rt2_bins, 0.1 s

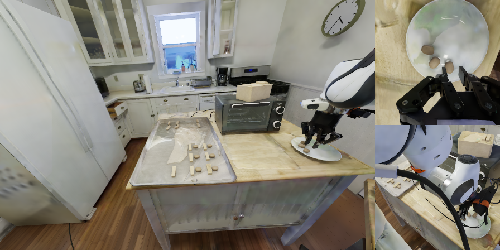R 287 -226 58, 0 0 -100, -88 47 0, 29. Camera 298 483 428, 71 -53 -47, -63 -78 -7

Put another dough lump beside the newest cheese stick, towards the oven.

0 128 128 125 128 128 128 168
